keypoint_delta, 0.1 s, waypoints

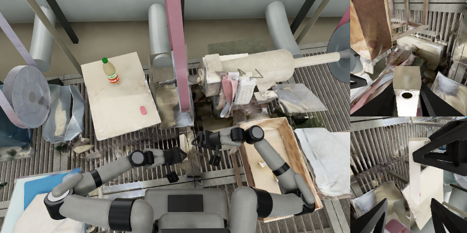R 81 1027 283, -69 73 0, -73 -69 0, 52. L 15 1071 240, 67 72 19, -72 69 -6, 27. Camera 1263, -2 93 38, 100 2 0

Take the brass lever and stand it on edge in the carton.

R495500499494494498502499497 L508496496526477498486513493
